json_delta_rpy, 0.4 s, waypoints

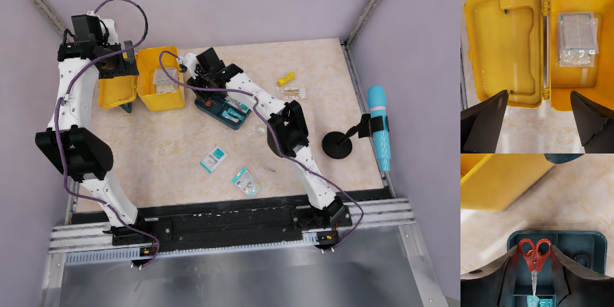R 501 78 66, 43 55 -72, 79 -62 0, 44. L 520 329 192, 62 2 -78, 4 -100 0, 84. Camera -36 -3 840, 34 -1 -94, -8 -100 -2

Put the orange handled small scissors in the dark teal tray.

{"right": {"position": {"x": -1.9, "y": -0.4, "z": -12.2}, "rotation": {"roll": 0.3, "pitch": -0.4, "yaw": 0.1}, "grip": 0.02}, "left": {"position": {"x": -0.1, "y": -0.1, "z": 0.7}, "rotation": {"roll": 0.2, "pitch": -0.2, "yaw": 0.1}, "grip": 0.91}}
